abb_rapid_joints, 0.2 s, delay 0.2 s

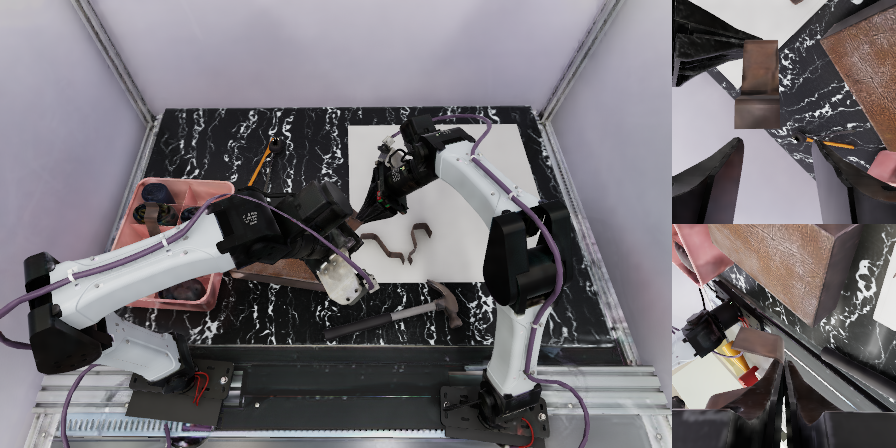R joints 23 118 99 -57 -44 27, 325 -24 150, -11 72 -69, -1 -69 -72, 2. L joints -59 83 81 -55 -10 82, 244 34 236, 44 -36 -82, -54 63 -56, 47. Camera -107 -28 852, 50 7 -86, 11 -99 -1
T_ROB_R: MoveAbsJ [23.1,117.5,98.6,-56.7,-44.5,27.2], vmax, fine, tool0;
T_ROB_R: g_MoveTo 2.3;
T_ROB_L: MoveAbsJ [-58.9,83.3,81.1,-55.0,-10.2,82.0], vmax, fine, tool0;
T_ROB_L: g_MoveTo 46.7;

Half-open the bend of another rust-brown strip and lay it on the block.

T_ROB_R: MoveAbsJ [23.2,117.8,98.4,-56.8,-44.4,27.2], vmax, fine, tool0;
T_ROB_R: g_MoveTo 0.0;
T_ROB_L: MoveAbsJ [-59.0,84.0,81.7,-53.8,-10.9,82.3], vmax, fine, tool0;
T_ROB_L: g_MoveTo 45.8;
